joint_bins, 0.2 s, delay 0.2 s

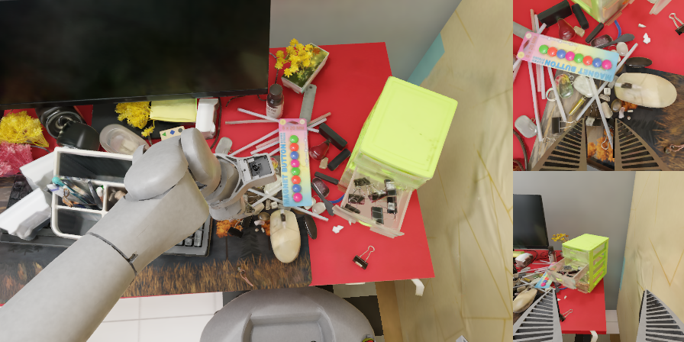R joints -143 4 9 -166 4 -25 6, 352 -267 250, 93 -2 -38, -1 -100 2, 119. L joints -18 23 114 -59 -48 34 -47, 631 95 79, 10 -23 -97, -98 -21 -5, 39. Camera 429 84 841, 32 -2 -95, -7 -100 0

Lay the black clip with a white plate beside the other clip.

128 128 128 128 128 128 128 253 128 128 128 129 128 127 128 85
